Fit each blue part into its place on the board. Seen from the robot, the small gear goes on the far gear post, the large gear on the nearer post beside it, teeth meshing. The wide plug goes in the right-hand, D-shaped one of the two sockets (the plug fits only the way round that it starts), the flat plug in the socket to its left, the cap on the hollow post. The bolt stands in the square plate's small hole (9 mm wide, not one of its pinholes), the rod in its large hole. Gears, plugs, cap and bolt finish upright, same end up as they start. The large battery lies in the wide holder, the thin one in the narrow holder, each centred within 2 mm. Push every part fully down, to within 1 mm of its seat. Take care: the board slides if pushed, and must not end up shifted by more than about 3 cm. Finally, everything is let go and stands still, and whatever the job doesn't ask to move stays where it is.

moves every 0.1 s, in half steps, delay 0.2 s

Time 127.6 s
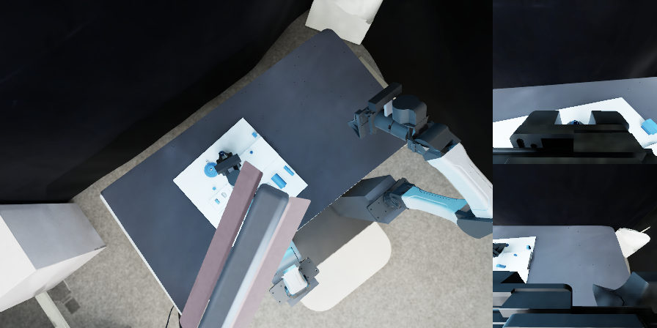C582 R591712321455567559579500561074 L473762298451528583586500551028

L500486500
L500476500
L500472500496500499500
L500466500492500497500
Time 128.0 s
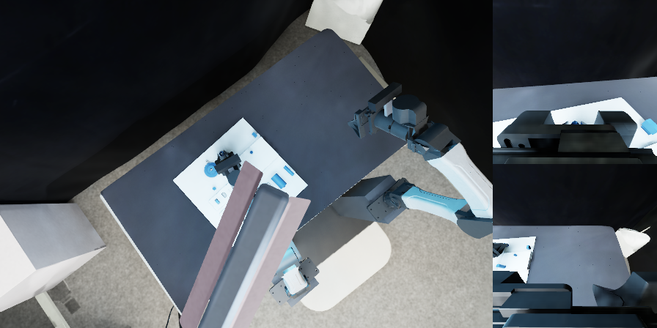C582 R591712321455567559579500561074 L473762298451528583586500551025

L500460503489500494500
L499452504488500493500
L498446503488500493500
L499446502488500493500
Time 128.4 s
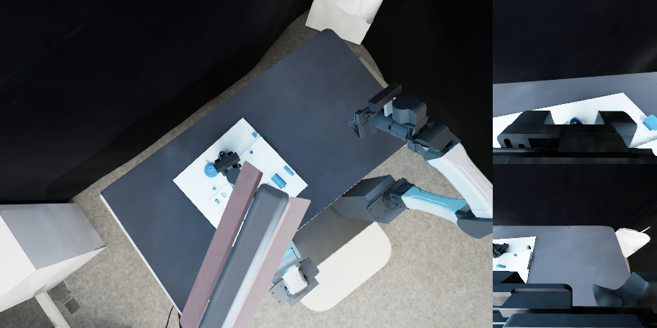C582 R591712321455567559579500561074 L474765298453535581586500551025

L500450500486500492500
L502456497483500492500
L504458495482500491500
L505456494482500491500
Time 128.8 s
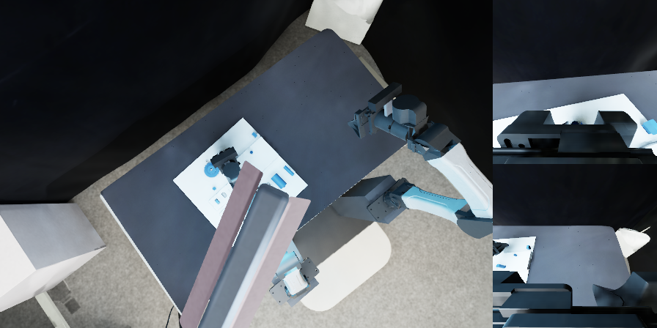C582 R591712321455567559579500561074 L473763299454543578586500551025

L505456494482500491510
L505456494482500491510
L506458492482500491505
L506462489482500491500
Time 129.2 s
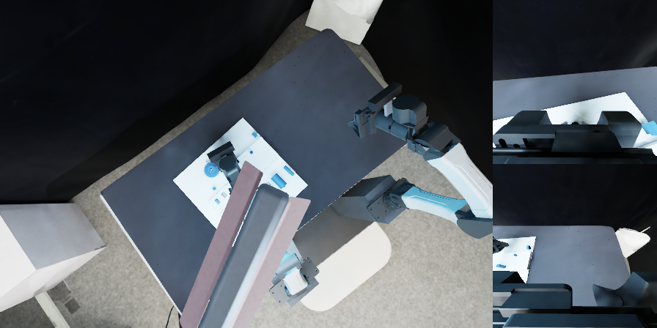C582 R591712321455567559579500561074 L473762299457554573586500551037

L507468488480500490500
L508474486479500488500
L508478486479500488500
L510484485479500488500
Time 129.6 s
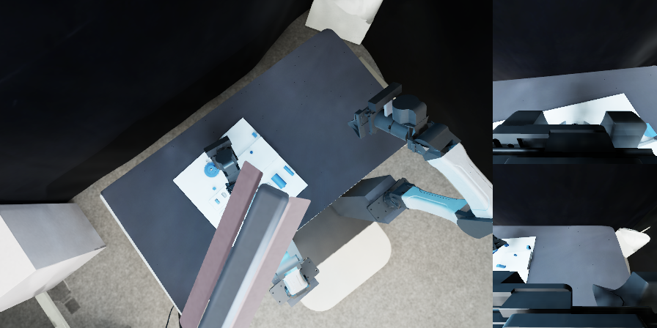C582 R591712321455567559579500561074 L473758299459560569586500551036

L513498480482500491500
L514508478485500490500
L514522478486500492500
L512522484489500494500
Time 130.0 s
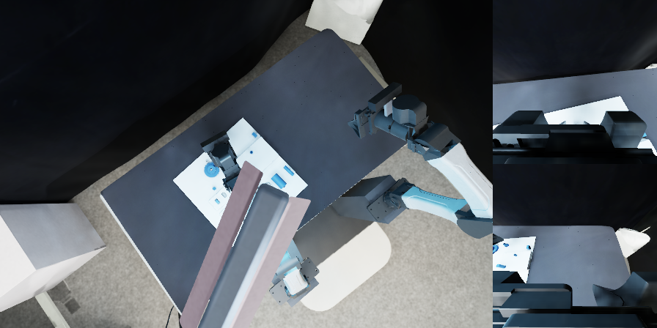C582 R591712321455567559579500561074 L473754300461564566586500551036

L510516490492500497500
L509512492494500498500
L509508492
L507508491
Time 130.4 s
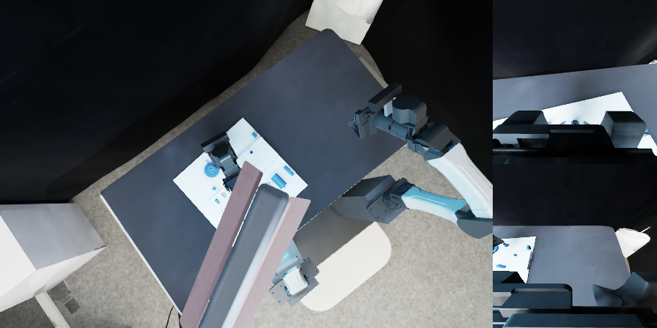C582 R591712321455567559579500561074 L473756298462567564586500551036

L507508491
L509508492
L507508491
L506508492
L503506492
L501502493
L501502496
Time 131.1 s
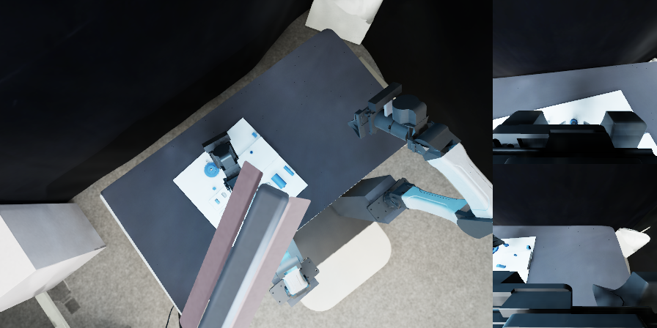C582 R591712321455567559579500561074 L474756298463568563586500550036

hold
hold
hold
L492510497
L485516496498498499500
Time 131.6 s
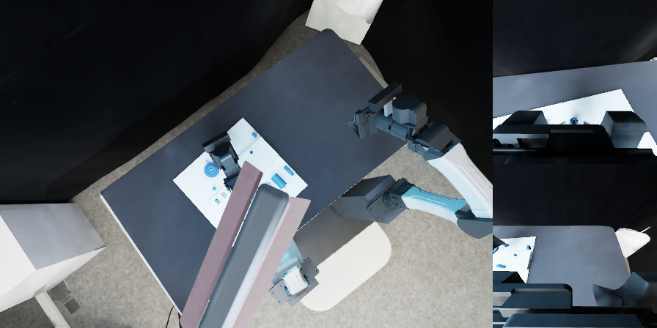C582 R591712321455567559579500561074 L475757298463569563586500550036

L485522496497498498500
L490530500
L489530501
L488522503498498499500
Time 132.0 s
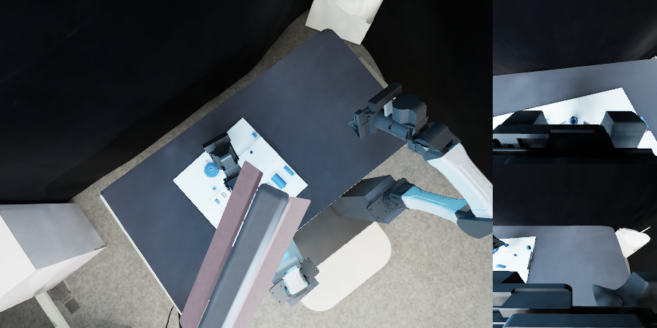C582 R591712321455567559579500561074 L475758297464570562586500550036

L488514503
L486510504
L486504504
L486502504
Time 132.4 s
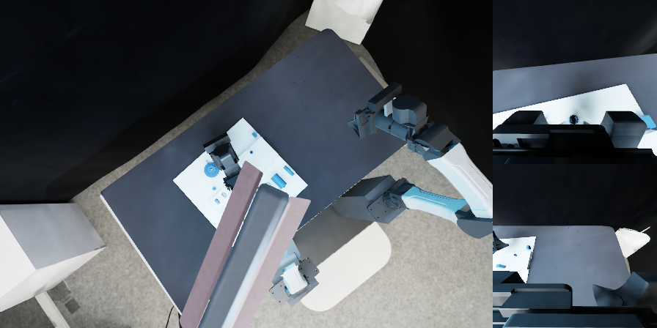C582 R591712321455567559579500561074 L475762297465572560586500550036

L486502504
L486502504
L486502504
L486502504
L487498507
L488492509
L491488511
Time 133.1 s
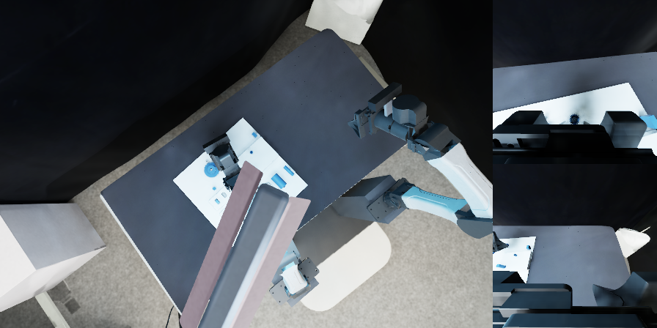C582 R591712321455567559579500561074 L475764296465573559586500551036

L494484513
L496486512
L495488509
L497490508
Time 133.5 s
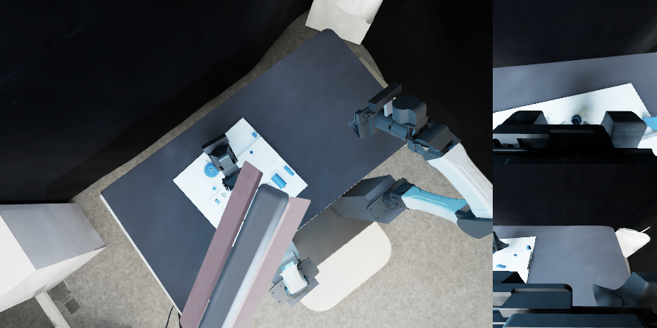C582 R591712321455567559579500561074 L474764296465572559586500551036

L498492506
L500494503
hold
hold
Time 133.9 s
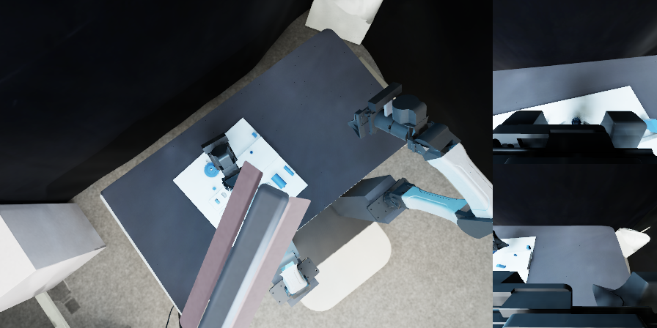C582 R591712321455567559579500561074 L473763297464571561586500551036

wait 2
L503496500
L503496500498500499464
L503496500498500499464
L503498500498500499479
L504502495497500498488
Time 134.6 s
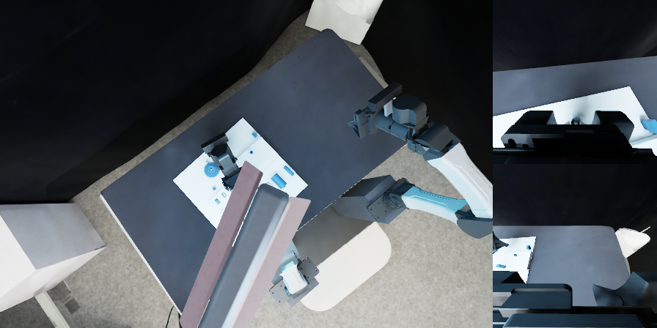C582 R591712321455567559579500561074 L473762298464570561586500551012

L506506492497500498488
L505506491497500498488
L505506494
L503506492
L504490495
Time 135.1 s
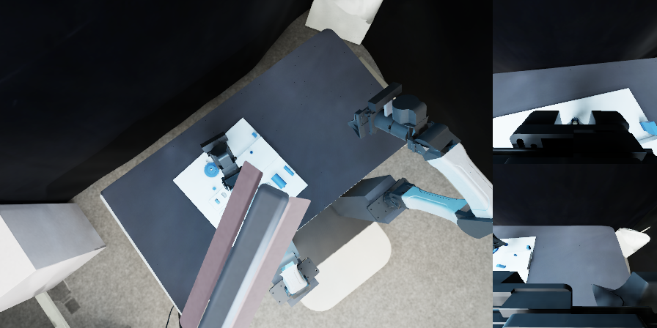C582 R591712321455567559579500561074 L473762298464570561586500551012

L502472497
L497446495500496500490
L491418495503494502490
L472414483505488504490
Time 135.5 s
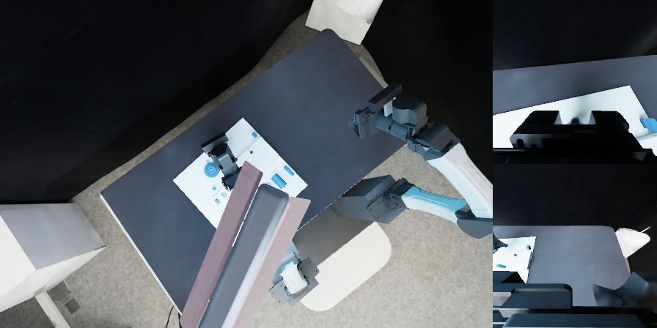C582 R591712321455567559579500561074 L474762297465572559586500551012

L456416468506484505490
L441430456508482506490
L433446450509480507490
L442464457509484507490
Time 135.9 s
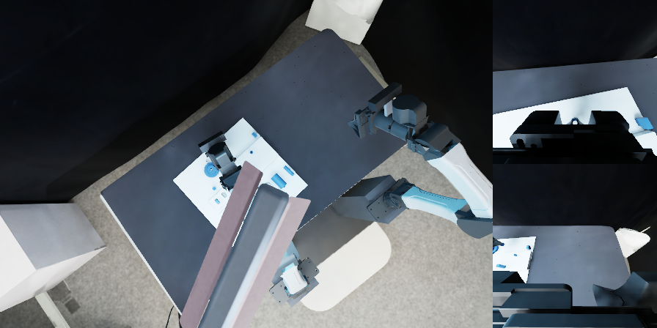C582 R591712321455567559579500561074 L472757295464574558584499554012

L459482465507490508490
L476492481505496507490
L483490492507500508490
L484482500511500509490
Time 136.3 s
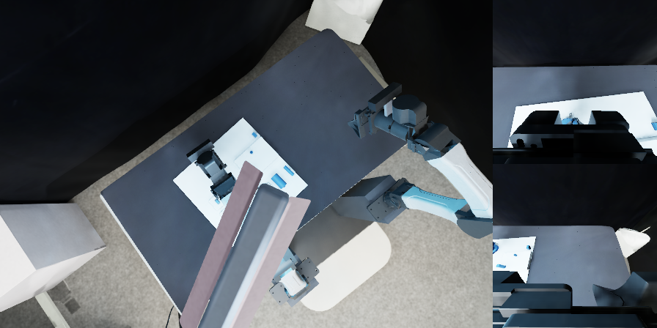C582 R591712321455567559579500561074 L464756288460574555580499560012

L484482500509500507490
L486480502508500509490
L485476503508500509490
L486476504508500509490
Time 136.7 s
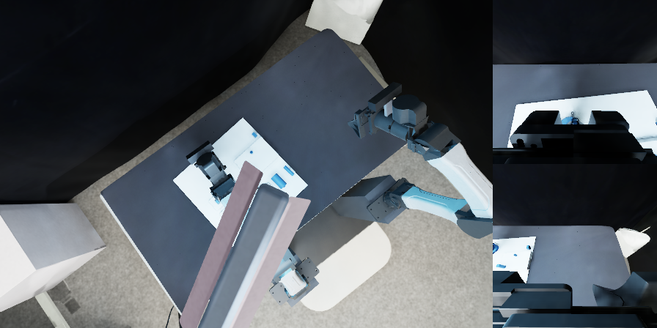C582 R591712321455567559579500561074 L463758287460574554580499560012

L486476504508500509490
L488478503508500509490
L492478501506500505490
L493478502506500505490
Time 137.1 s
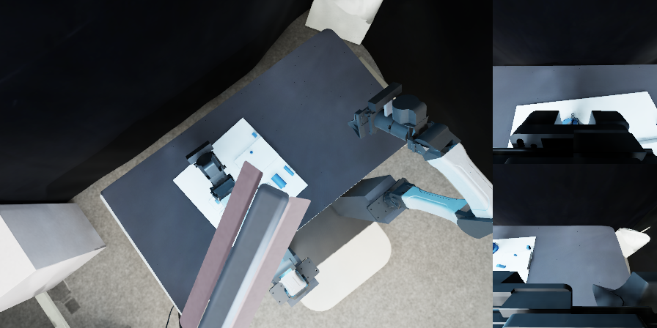C582 R591712321455567559579500561074 L463757287459573555580499560012

L496480505
L499490502
hold
L505510497
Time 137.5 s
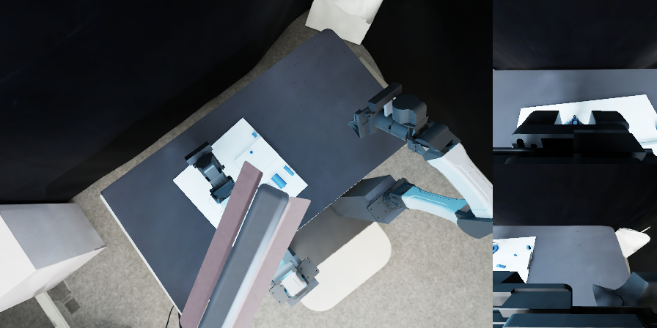C582 R591712321455567559579500561074 L461753288456569558580500560012

L505510497
L504508498
L504508498
L504508498
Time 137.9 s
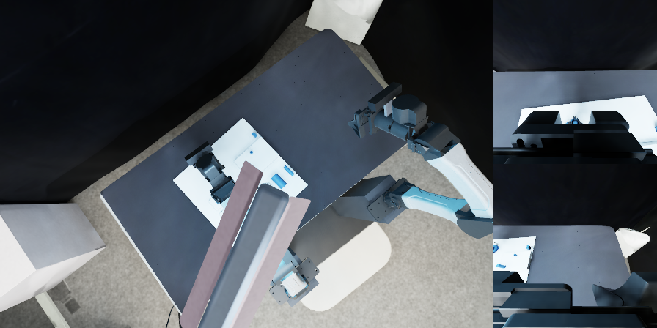C582 R591712321455567559579500561074 L461754287456569558580500560012

L504506498
L504506498
L504506498
L504506498
L504506498
L504506498
L503506500
L501506498
L497502500497502500490
L493500505498504503490
L493500509
L490500513
L489504514
L488504516500500500490
L488510516
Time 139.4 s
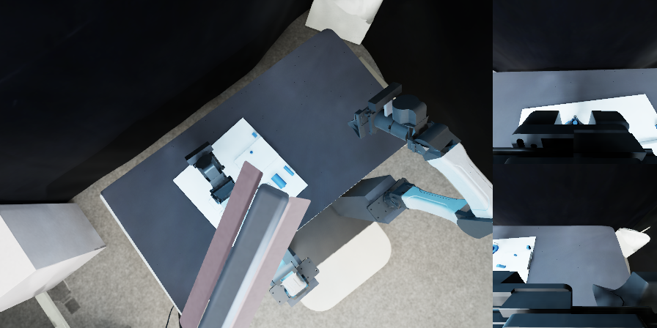C582 R591712321455567559579500561074 L461754287457569558580501560012

L489518514
L491522511
L491520511
L491516511
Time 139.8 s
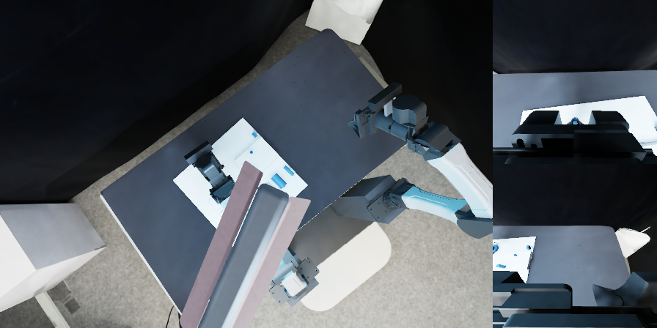C582 R591712321455567559579500561074 L461753288456569558580501560012

L491512511
L493512512
L491512511
L493510509
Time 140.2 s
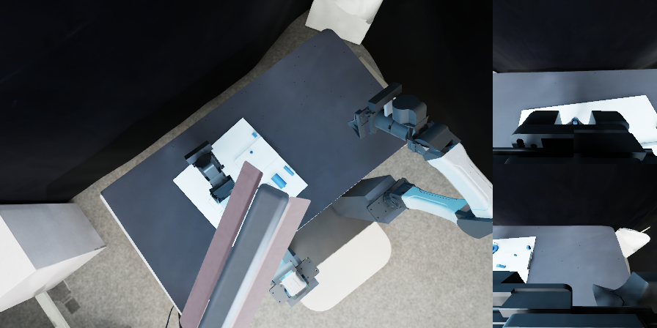C582 R591712321455567559579500561074 L461754288457569558580501560012

L495506506
L499500504
L499496502
L499496502
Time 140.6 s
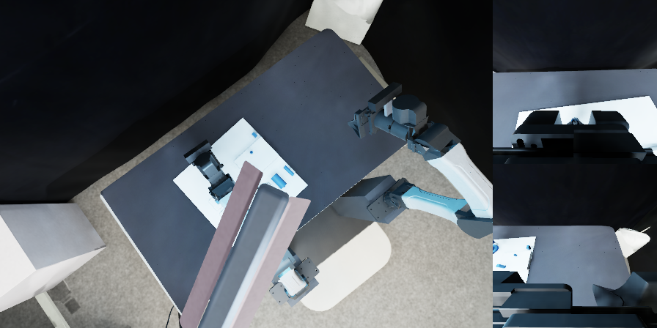C582 R591712321455567559579500561074 L460756289457570557580501560012

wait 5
L499500502
L496500505
L496502505
L499506502
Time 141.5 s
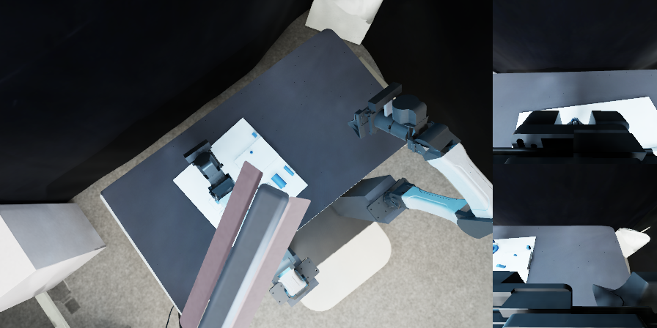C582 R591712321455567559579500561074 L460755289456569558580501560012

L502514497
L502516497
L502516497
L502514497
L502514497
L502512497
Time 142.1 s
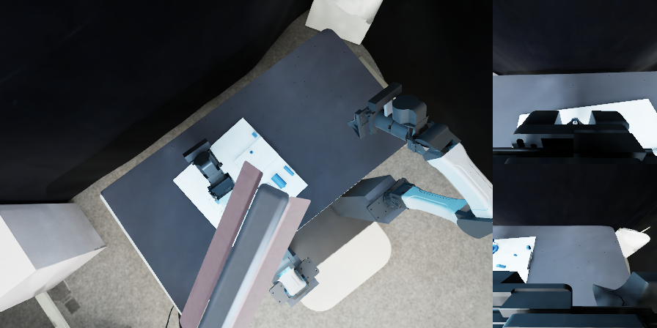C582 R591712321455567559579500561074 L459755290456569558580501560012

L502512497
L502510497
L502508497
L502506497
L502506497
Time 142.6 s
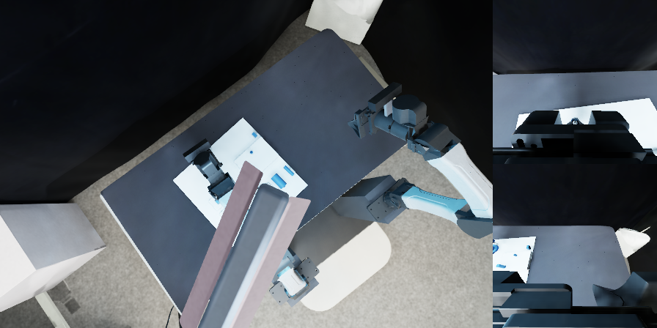C582 R591712321455567559579500561074 L459756290456569558580501560012

L502506497
L501506498
L501504498
hold
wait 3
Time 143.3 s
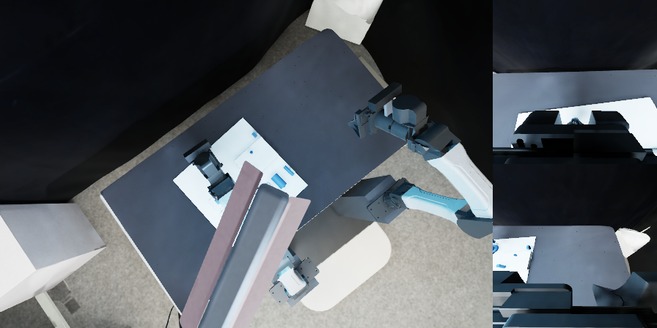C582 R591712321455567559579500561074 L459756290457570557580501560012

hold
L499500502
L500502500498500499490
L500504500
L500506500
L500506500
L500506500
L500506500
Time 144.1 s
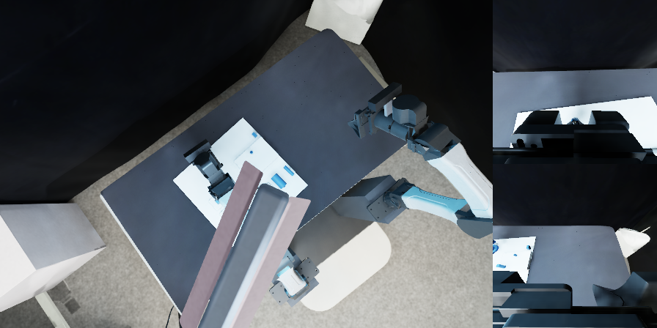C582 R591712321455567559579500561074 L460757289457570557580501560012

L500508500
L500510500498500499490
L499510502
L499510502
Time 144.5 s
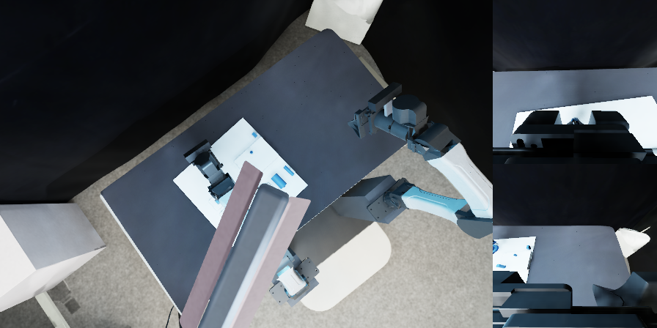C582 R591712321455567559579500561074 L460758289457570557580501560012

L499510502
L499512502497500498490
L499512502
L499510502
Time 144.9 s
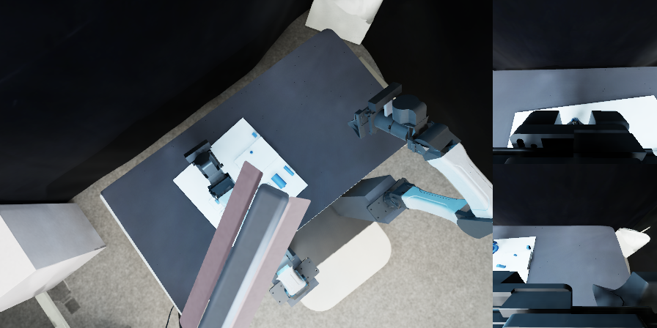C582 R591712321455567559579500561074 L460759289458571556580501560012

L499506502
L499504502
L499504502
L499508502497500498490
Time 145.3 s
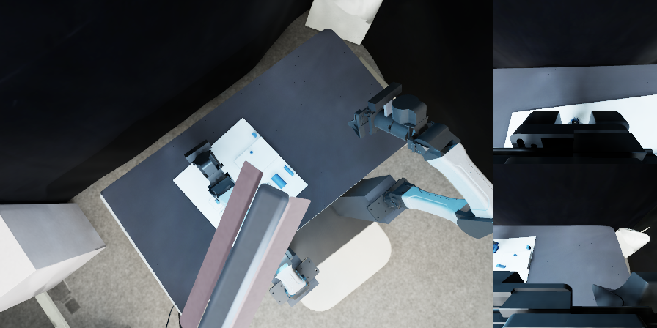C582 R591712321455567559579500561074 L460761289458572556580501559012

L499508502
L499506502
L499502502
hold
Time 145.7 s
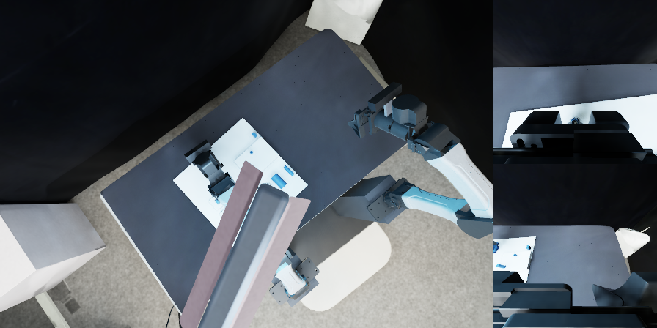C582 R591712321455567559579500561074 L460763289458572556580501559012

hold
hold
hold
hold
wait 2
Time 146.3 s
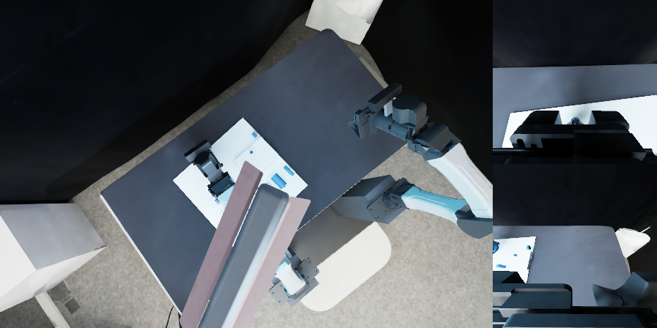C582 R591712321455567559579500561074 L459763290458572555580501559012

hold
hold
L501500498500500500514
L502500497500500500513
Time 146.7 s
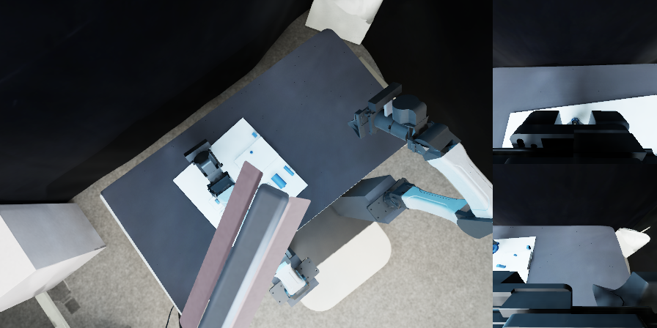C582 R591712321455567559579500561074 L459763290459572555580501559012

L502498497500500500513
L501494498
L501474498
L501460498
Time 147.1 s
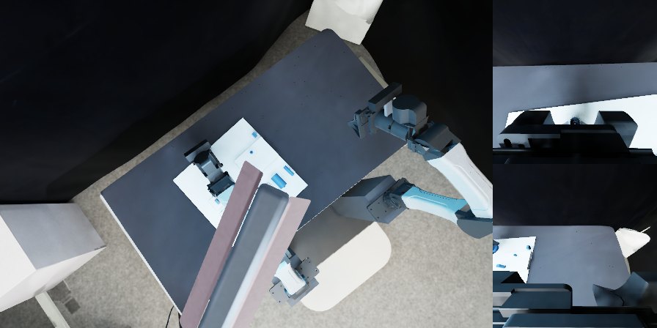C582 R591712321455567559579500561074 L460764290459573555580501559025

L500432500502498501509
L496402505505498504509
L509390515508498506505
L525390520511496506500
